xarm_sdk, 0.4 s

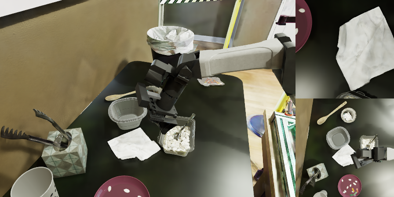R 498 91 156, 35 21 -91, 54 -84 2, 55. Camera 362 541 641, 31 -73 -61, -92 -39 0
arm.set_servo_cartesian([497.7, 90.8, 156.0, 178.9, -24.0, 33.4])
arm.set_gripper_position(627)

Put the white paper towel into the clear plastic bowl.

arm.set_servo_cartesian([491.5, 96.0, 140.3, 179.8, -21.7, 34.2])
arm.set_gripper_position(639)
